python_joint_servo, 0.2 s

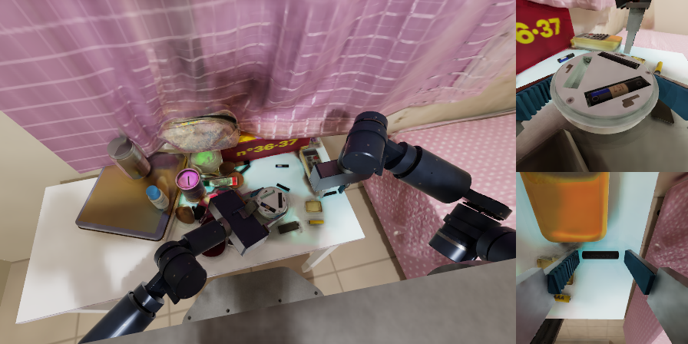R joints 131 -80 35 90 39 -106 -127, 432 -286 19, 0 0 -100, 8 -100 0, 56. L joints -74 -106 143 -89 -2 27 26, 419 -93 41, 43 -82 -38, -89 -46 0, 91. Torso joints 557. Base. Head -10 60. Camera 151 -12 701, 49 -8 -87, -17 -99 0
right.servo_j([2.280, -1.400, 0.610, 1.576, 0.685, -1.847, -2.221])
right.gripper.move(0.056)
left.servo_j([-1.295, -1.858, 2.500, -1.558, -0.039, 0.477, 0.462])
left.gripper.move(0.091)
torso.move(0.557)
base.move(0.000, 0.000, 0.000)
head.move(-0.173, 1.048)

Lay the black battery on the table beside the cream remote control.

right.servo_j([2.288, -1.400, 0.611, 1.585, 0.685, -1.867, -2.215])
left.gripper.move(0.075)
head.move(-0.172, 1.046)
